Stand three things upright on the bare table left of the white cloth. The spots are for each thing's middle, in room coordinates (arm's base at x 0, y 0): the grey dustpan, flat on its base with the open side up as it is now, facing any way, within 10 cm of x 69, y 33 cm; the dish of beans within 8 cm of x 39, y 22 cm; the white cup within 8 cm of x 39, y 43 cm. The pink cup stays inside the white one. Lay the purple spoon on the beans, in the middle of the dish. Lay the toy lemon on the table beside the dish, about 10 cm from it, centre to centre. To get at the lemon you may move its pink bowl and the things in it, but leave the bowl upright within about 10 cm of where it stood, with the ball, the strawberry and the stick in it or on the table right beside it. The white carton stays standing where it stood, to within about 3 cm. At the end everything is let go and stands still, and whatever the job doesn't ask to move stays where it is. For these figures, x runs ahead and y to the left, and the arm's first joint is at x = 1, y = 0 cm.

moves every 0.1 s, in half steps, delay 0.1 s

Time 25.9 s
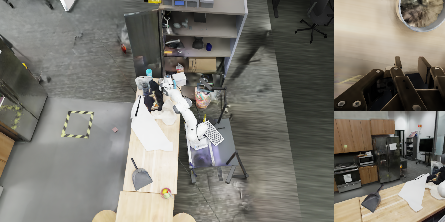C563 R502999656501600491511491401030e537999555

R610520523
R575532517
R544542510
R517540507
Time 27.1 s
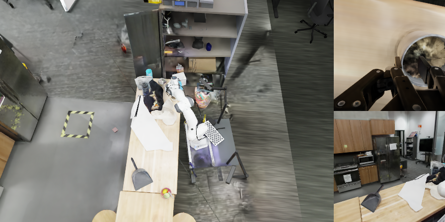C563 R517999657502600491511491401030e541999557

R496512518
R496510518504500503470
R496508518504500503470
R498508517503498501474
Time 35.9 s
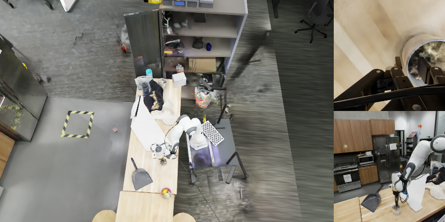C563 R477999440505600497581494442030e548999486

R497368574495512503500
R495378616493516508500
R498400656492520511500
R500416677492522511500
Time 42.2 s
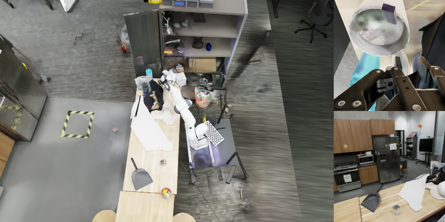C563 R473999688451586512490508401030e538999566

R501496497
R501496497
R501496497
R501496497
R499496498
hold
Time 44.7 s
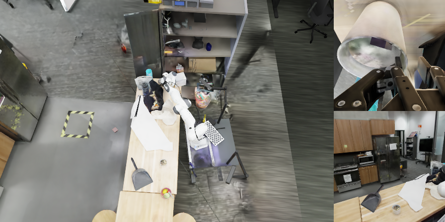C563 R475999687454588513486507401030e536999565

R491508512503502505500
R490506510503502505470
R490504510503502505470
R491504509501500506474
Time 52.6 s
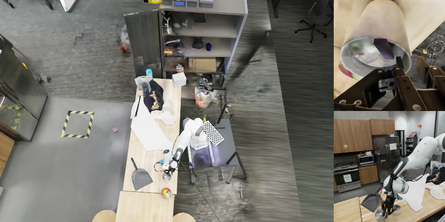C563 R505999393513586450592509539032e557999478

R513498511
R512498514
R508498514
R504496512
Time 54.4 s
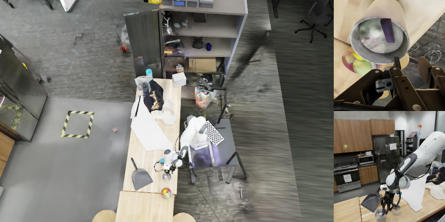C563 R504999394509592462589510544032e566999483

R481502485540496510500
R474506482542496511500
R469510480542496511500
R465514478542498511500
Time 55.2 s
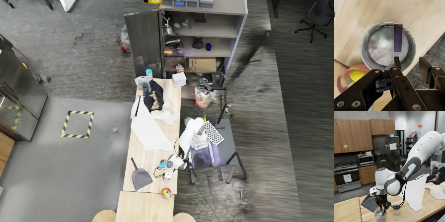C563 R500999392497600500585502553032e560999477

R472512481522500507500
R475512486514502504500
R476510490509504504500
R480508493506504503500
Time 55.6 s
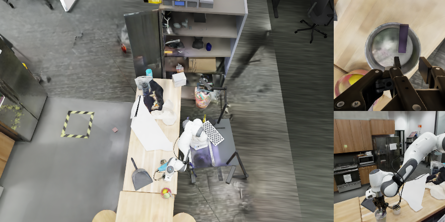C563 R499999390496600507584500554032e556999474

R481508494506504503500
R484508495506502503500
R486508494505502502500
R490506494
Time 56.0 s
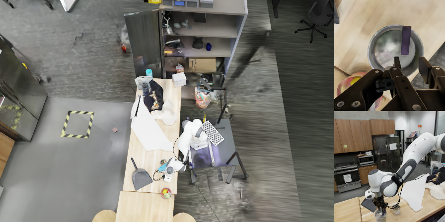C563 R497999390495599509585500553032e555999473

R495504496
hold
hold
R504498503
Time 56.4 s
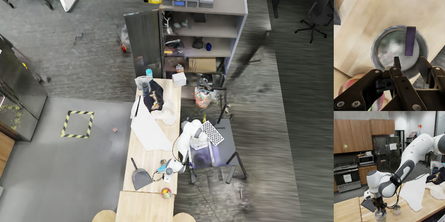C563 R496999389495599510585499552032e553999472

R504496503
R502496504
R502498504
R500498504
R500498504
R500498504
R500498504
R502498504
R502498504
R502498504
R502498504
R502498504
R502500504
hold
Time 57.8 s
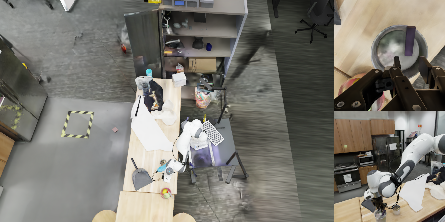C563 R496999389495599510585499553032e553999472

hold
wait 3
R495520503501498502500
R490540507505494504500
R490546507505494504500
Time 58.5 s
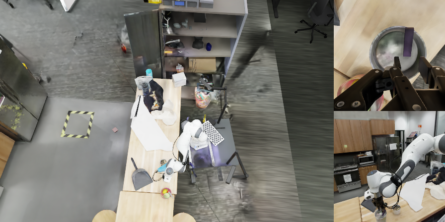C563 R497999391494599511585499553032e553999472

R489550501
R488548495
R487546493
R486544491
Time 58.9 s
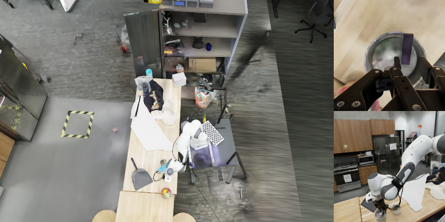C563 R496999393493599513583499555032e552999471

R486544491
R488546491
R489546492
R489538492
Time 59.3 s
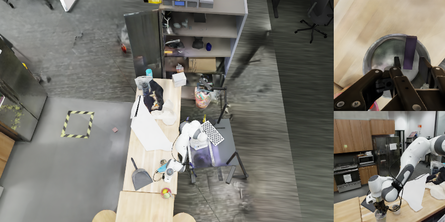C563 R496999393493599513583499555032e550999470

R491530491
R491522491
R493518490
R493514490498502501468
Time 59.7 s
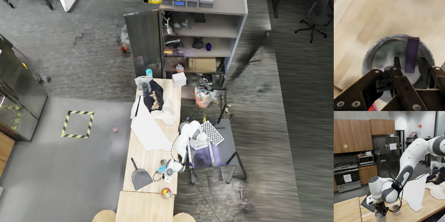C563 R496999393493599513583499555032e549999469

R493514490498502501468
R494512492498500501472
R493510490498500501481
R495510491498500501486
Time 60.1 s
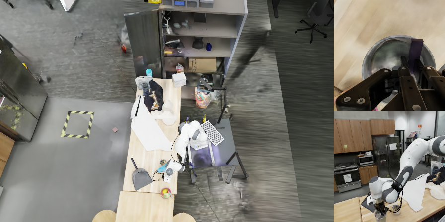C563 R495999393493599512584499555014e548999469

R495508491498500501486
R495508491498500501486
R496508493
R497508495
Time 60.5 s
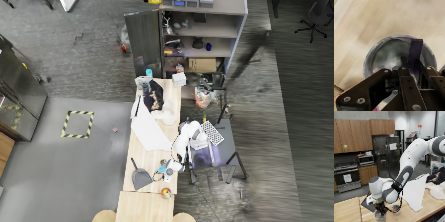C563 R495999392493599512584500555014e548999469

R497508495
R500508496
R500508496
R500508496
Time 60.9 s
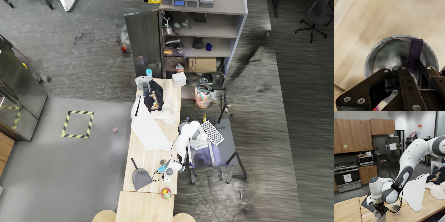C563 R495999392492599512584500555014e548999469

R500488487
R500470475
R502442474
R506416477
R501416518494514494490
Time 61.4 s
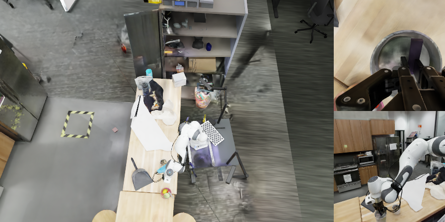C563 R493999389491599511583502555014e549999470

R498418560488524491490
R488444613482534487490
R479468655479540486490
R477500672478538489490
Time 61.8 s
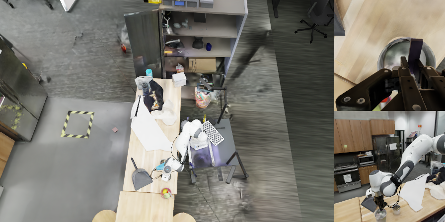C563 R490999398496600505591501541014e553999475

R479524672477534492490
R484546661478528493490
R489556649480524493490
R497568608486516494490
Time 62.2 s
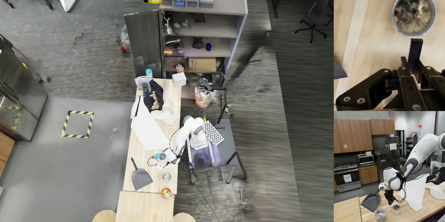C563 R483999422501600496597500524014e556999482

R503576569489510497490
R508566528493502499490
R511556503495500498490
R507542496
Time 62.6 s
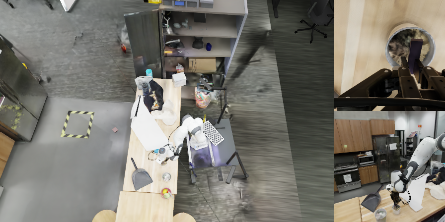C563 R483999431501600493598501519014e552999482

R504532495
R503526496
R503526496
R503516496
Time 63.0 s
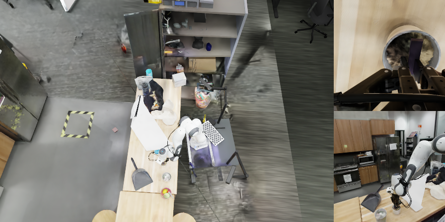C563 R484999431501600493598500519014e547999480

R501508497
hold
R498494496
R498490496497496499514
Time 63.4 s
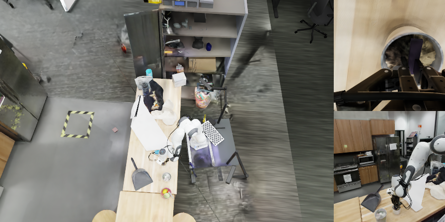C563 R484999431501600493598500519014e546999479

R498490496497496499510
R499490498497498499510
R501490497
R502492499
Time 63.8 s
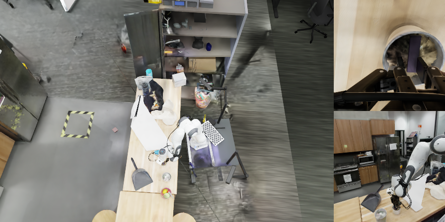C563 R483999430501600492598501520023e546999479

R504492500
R505494502
R505494504
R505496504
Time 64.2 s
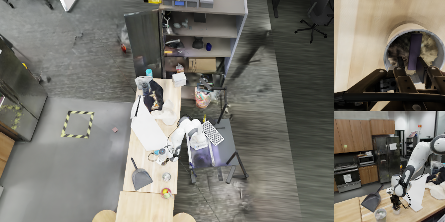C563 R483999430501600491598501520023e546999480

R505498504
R505498504
R504500503
R504500503
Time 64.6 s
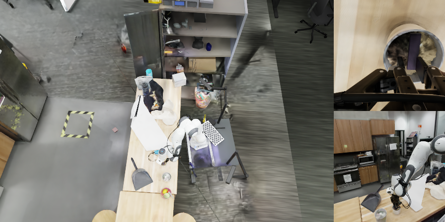C563 R484999430501600492598500520023e546999480

hold
hold
hold
hold
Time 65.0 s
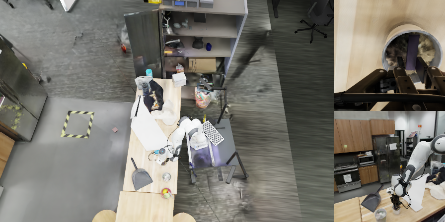C563 R484999430502600492598500520023e548999480

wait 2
R500470500
R500438500
R501402490498498501500
R504376482
R513370448496490500500
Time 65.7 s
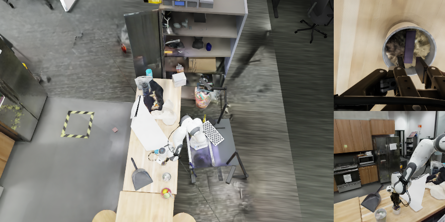C563 R484999430502600492598500520023e554999483

R520374419495484498500
R529396377494476497516
R535416350493472495516
R536434331492470493513
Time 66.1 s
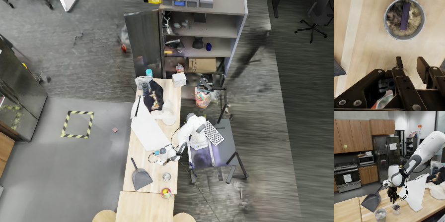C563 R489999416503599489595501530036e564999485

R534446323492470493500
R531460317492470493500
R528474312493470490500
R526492309493470490500
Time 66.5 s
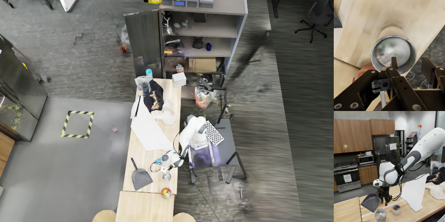C563 R497999392505599486589502545040e563999481

R525508305493472490500
R522524304494474489500
R520538305495474491500
R512558328499478494500
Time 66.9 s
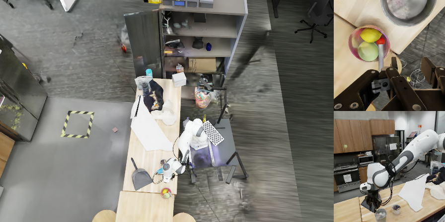C563 R504999366512598482581501558040e554999472

R507576349500482496500
R503596383501490497500
R499608410
R495610432
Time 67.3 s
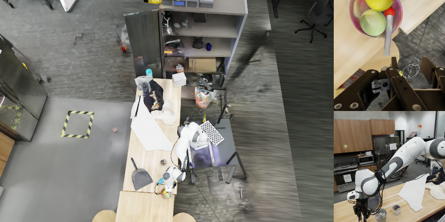C563 R509999350517597482575499566040e545999461

R492606447
R488580461
R484554470503504505500
R481534476503504505500
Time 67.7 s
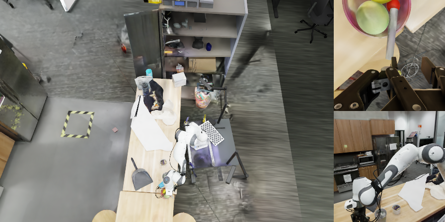C563 R511999346518597482575498566040e541999456

R478522480501504506500
R480522484501504506500
R483524484503504505500
R485524485503504505500
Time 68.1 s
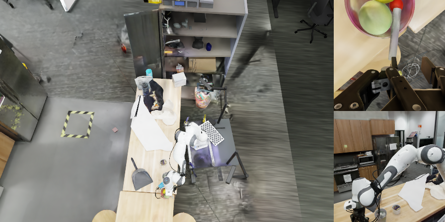C563 R509999345517597482575499566040e540999454

R491520487
R495512491
R498504496
R498496501
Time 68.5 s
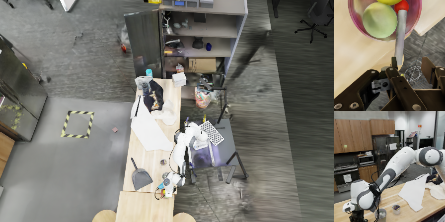C563 R508999343515597483576499565040e540999452

R499494503
R500494504
R501496506
R503496505
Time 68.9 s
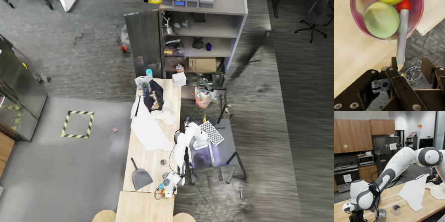C563 R507999342515597482576500565040e539999452

R503496505
R503496505
R503496505
R503496505
R503496505
R503498505
R503498505
R504500507
R504500507
R503500505
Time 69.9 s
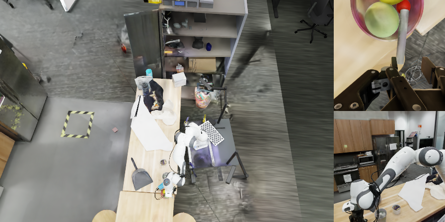C563 R508999343515597482576500565040e540999452

hold
hold
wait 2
R498524492499506498500
R497548486499512498500
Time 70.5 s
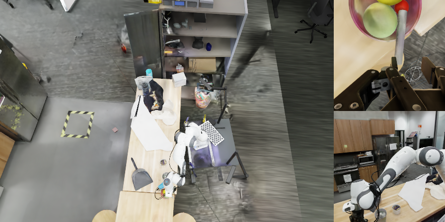C563 R508999343515597483576500564040e540999452

R497558481499514498500
R496564475498512501500
R498558471496508502500
R497550470496506502500
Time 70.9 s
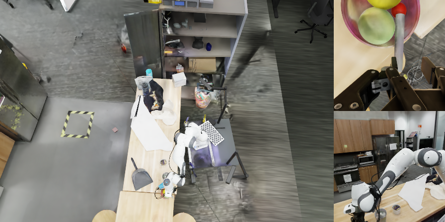C563 R508999343515597483580498560040e539999451

R497544470
R494540472
R494542472
R493542470
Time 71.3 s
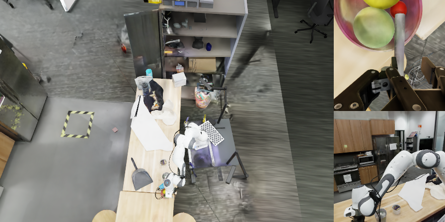C563 R509999343515597483581498559040e538999449

R494536472
R491528471
R489520472
R489516472
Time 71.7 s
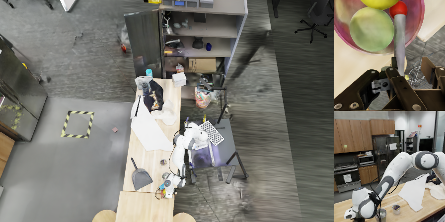C563 R510999342516597483581498559040e537999448

R490512473497500504460
R491512475497500504460
R492512477497500504464
R494510485498500501474
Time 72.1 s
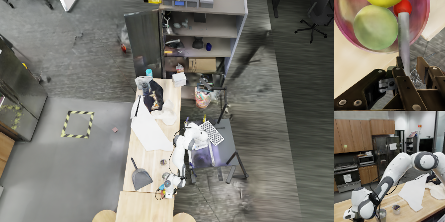C563 R509999340514597482581499559016e537999447

R494508489498500501484
R494506494498500501485
R497506495500500500485
R497506495500500500485
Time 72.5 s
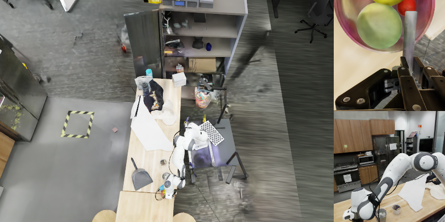C563 R509999340514597482581500559015e537999446

R498506496
R499506498
R500506500
R499506503
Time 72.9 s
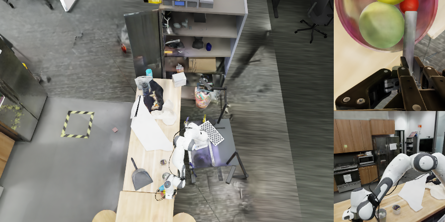C563 R509999339514597481581500559015e537999446

R499506503
R499504503
R499504503
R504476498
R506448494
R501426486503502505490
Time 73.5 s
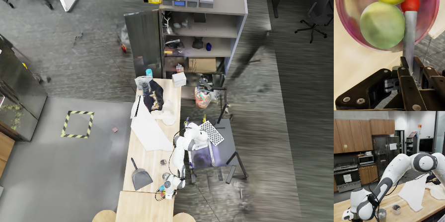C563 R508999338514597481581500559015e538999446

R496408480506502508490
R470422469515502524490
R443444458524504537490
R416470445531506549490
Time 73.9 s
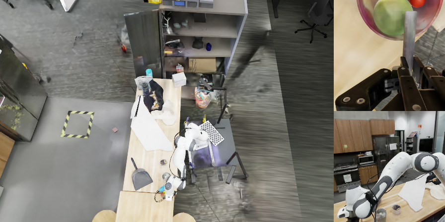C563 R504999334504599486581505558015e541999442

R402490428535508556490
R405526424532508551490
R412556425528508544490
R437590443518506529490
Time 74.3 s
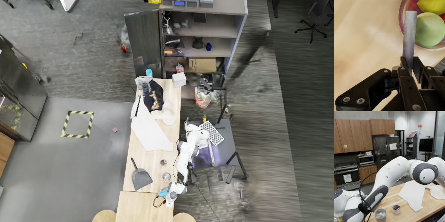C563 R491999326476597504580517558015e546999432

R456610460509504516490
R472596477503504505490
R479570486
R483538486
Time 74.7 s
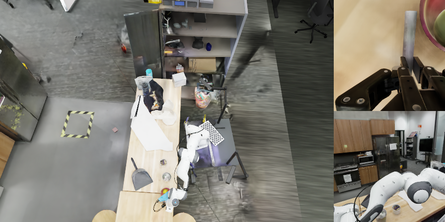C563 R487999323469595509579520558015e547999424

R490520485
R493514488
R497518490
R499516494
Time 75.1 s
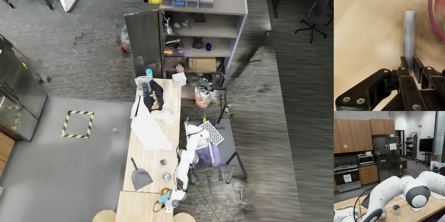C563 R486999322469595509579521558015e546999422

R500516496
R500514496
R501514497
R501512497498502496517
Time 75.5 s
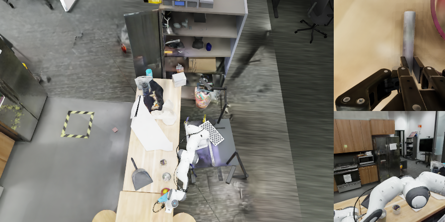C563 R486999322468594509579521558015e546999422

R501510497498502496517
R501510497498502496517
R500504496498502496508
hold
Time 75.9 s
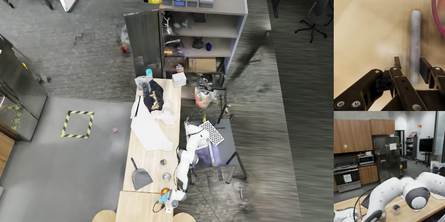C563 R485999322468594509579521558032e546999422

hold
hold
R504500503
R504500503
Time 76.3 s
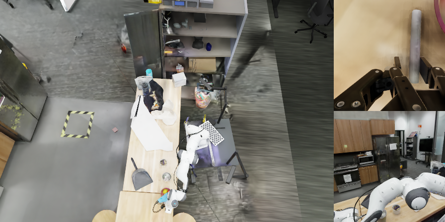C563 R485999321468594508579522558032e546999422

R504500503
R504500503
R504500503
R504500503
